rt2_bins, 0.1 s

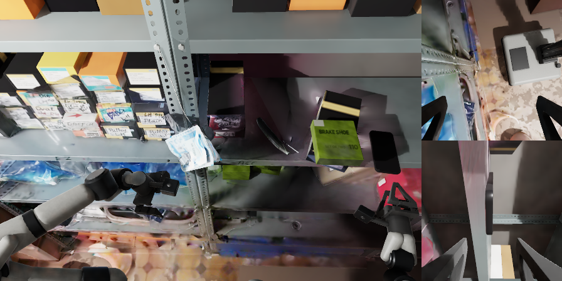R 436 -580 10, 99 -12 -1, 1 0 100, 49. L 389 91 -40, -7 -44 -89, -98 18 -1, 90. Base. Camera 24 -108 816, 58 7 -82, 6 -100 -4

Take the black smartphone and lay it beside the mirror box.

1 128 128 128 128 128 128 114 128 128 128 128 128 128 0 128 128 128
